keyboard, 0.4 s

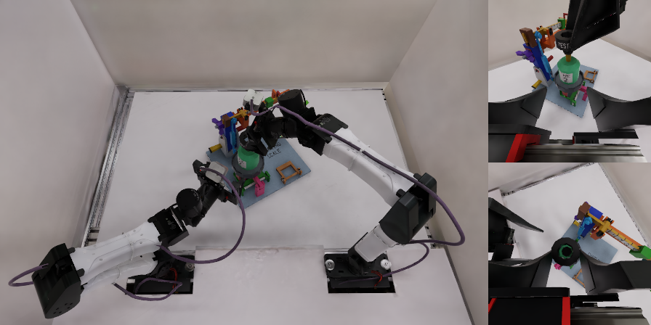R 11 691 481, -80 52 32, 38 2 93, 56. L -51 754 402, 54 5 84, 84 1 -54, 91. Camera 950, -1 87 50, 100 1 0

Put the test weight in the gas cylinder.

R> d1 f6 s1 k1 x41
